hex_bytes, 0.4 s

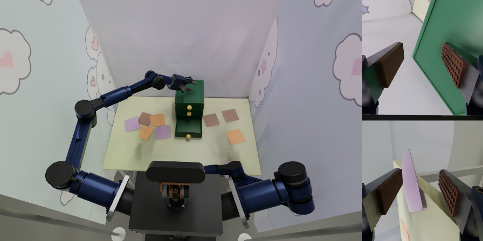R 222 1273 379, 89 46 -1, -46 89 1, 45. L 55 996 865, 68 64 36, -57 76 -29, 46. Camera 1282, -1 85 52, 100 1 0

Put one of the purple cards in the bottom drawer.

7F97AB917800800800669800800800800800800665
